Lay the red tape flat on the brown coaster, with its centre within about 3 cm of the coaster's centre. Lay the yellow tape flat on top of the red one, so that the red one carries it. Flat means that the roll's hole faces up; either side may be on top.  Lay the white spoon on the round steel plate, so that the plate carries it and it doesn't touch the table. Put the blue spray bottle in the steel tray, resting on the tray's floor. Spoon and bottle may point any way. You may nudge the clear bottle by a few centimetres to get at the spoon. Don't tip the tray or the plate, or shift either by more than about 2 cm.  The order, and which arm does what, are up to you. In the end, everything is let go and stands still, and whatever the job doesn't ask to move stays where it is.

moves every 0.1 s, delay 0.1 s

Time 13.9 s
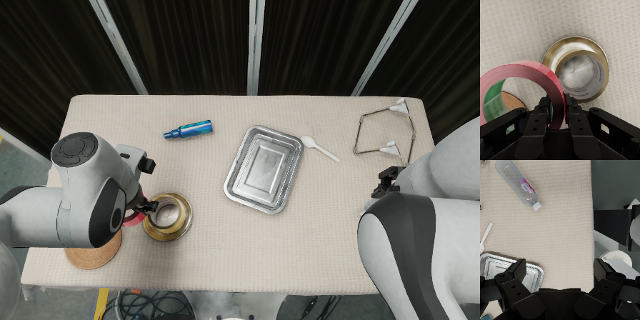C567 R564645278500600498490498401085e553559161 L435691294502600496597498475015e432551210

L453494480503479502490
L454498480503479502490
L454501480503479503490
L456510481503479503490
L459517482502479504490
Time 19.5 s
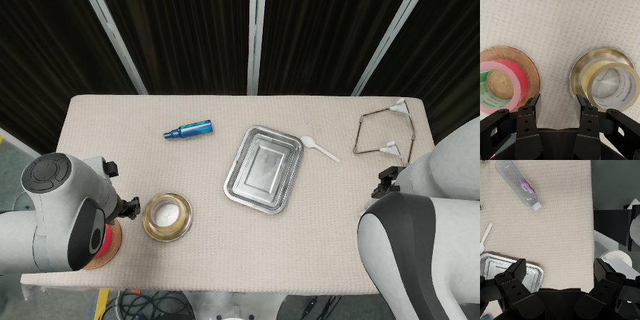C567 R564645278500600498490498401085e553559161 L429690291497600502596502526042e434551203

L529515509497499496500
L527518509497499496500
L526520510497499496500
L522518509498499496500
L518519508498499496500
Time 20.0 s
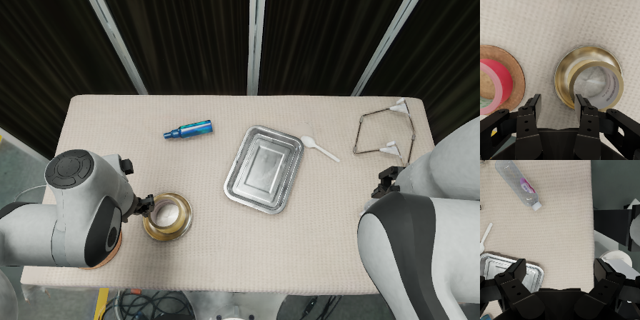C567 R564645278500600498490498401085e553559161 L435692292497600501597502526042e434551206

L515519507498499496500
L513519506498498497500
L513520505498498497500
L513520505499499497500
L512519505499499497500
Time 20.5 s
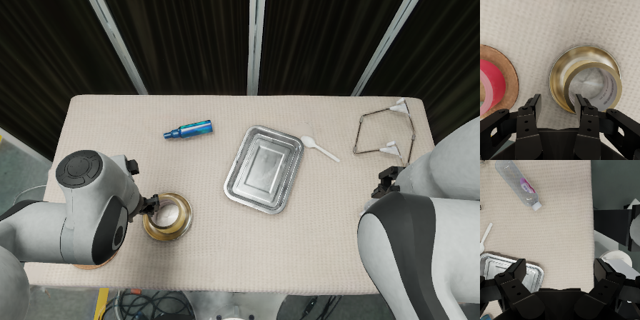C567 R564645278500600498490498401085e553559161 L437695293498600501596502526042e434551211

L510516505499499497500
L510514504498499497500
L509512504498499497500
L509510505499499497500
L509510505499499497500
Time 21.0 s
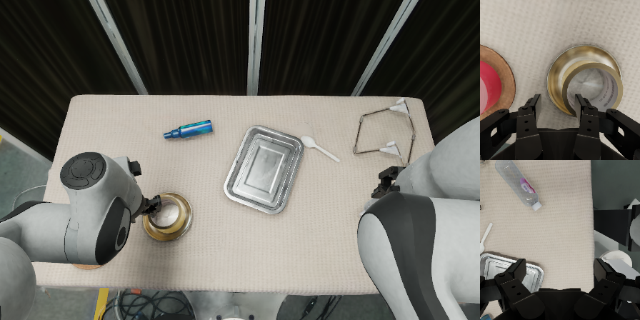C567 R564645278500600498490498401085e553559161 L437697293498600501596502526042e434551213

L509510504499499497500
L508509503
L507508502
L504505502
L501502501
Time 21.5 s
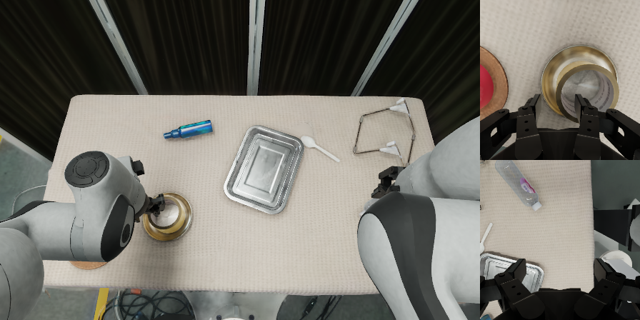C567 R564645278500600498490498401085e553559161 L439700294500600500596500528042e434552217

hold
L498497500
L498496499
L498497499
L498497499
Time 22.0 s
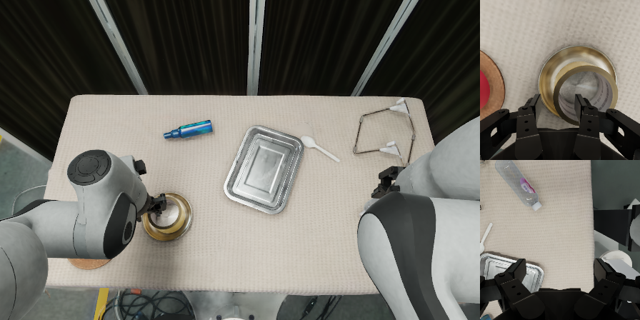C567 R564645278500600498490498401085e553559161 L440700295501600500596499527042e434552219

L498497499
L498497499
L498497499
L498497499
L498505499
L497514499
L497522498
L497530497
L498532497
L498531498
L499525499
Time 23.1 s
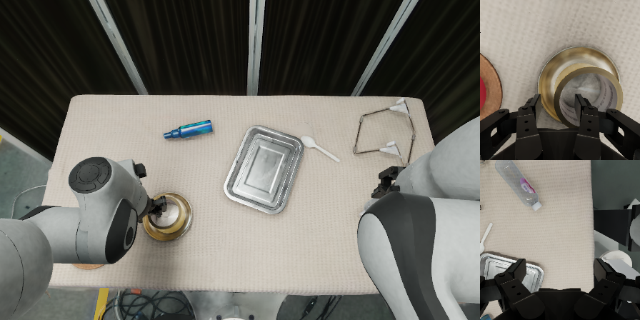C567 R564645278500600498490498401085e553559161 L439704294501600502596498528042e434553222

L498518500
L498513502
L498510503
L498509503
L498509503
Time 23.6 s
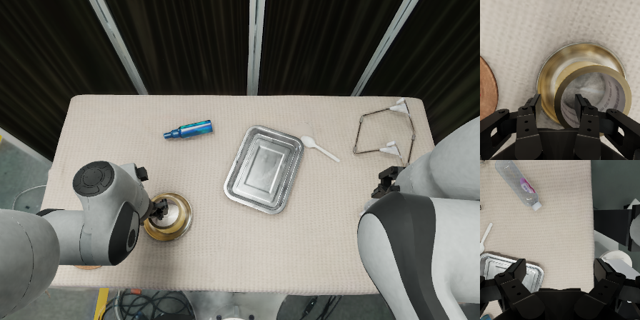C567 R564645278500600498490498401085e553559161 L439707293501600501596498527042e434554227

L499509503498500501460
L500508502499500501460
L501505502499500501460
L501502501499500500473
L501500500500500500488
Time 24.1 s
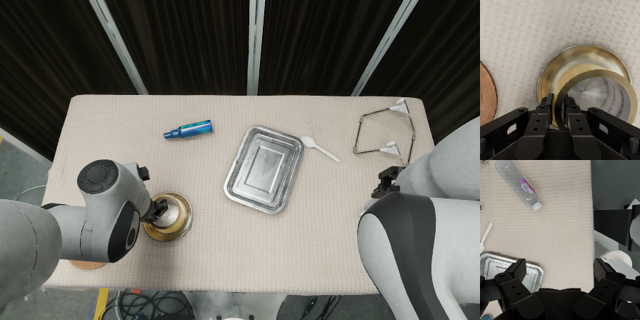C567 R564645278500600498490498401085e553559161 L439710294500600500596500527010e433555230

L500500500500500500490
L500500500500500500490
L500500500500500500490
hold
L500490500
L500480500
L500467499
L500455498
L501444497
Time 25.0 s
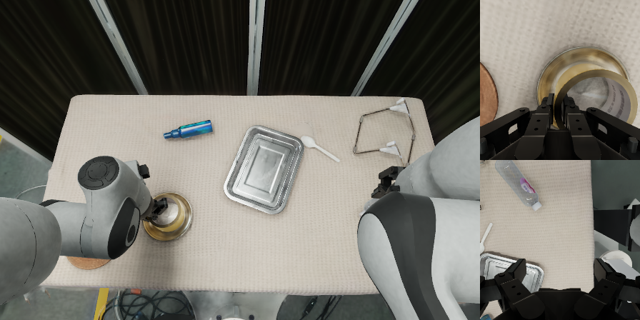C567 R564645278500600498490498401085e553559161 L439708296500600498596501527010e433554227

L502437495
L503440492
L505446490
L507461489
L508475488
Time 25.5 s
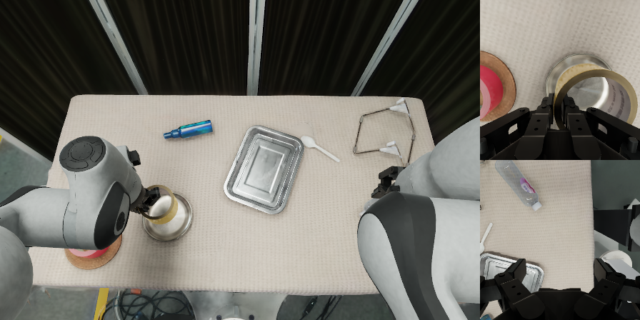C567 R564645278500600498490498401085e553559161 L437691297498600499596503528010e434551213

L509485488500501497490
L510491487500501497490
L510492488500502497490
L510491488500502497490
L508490490
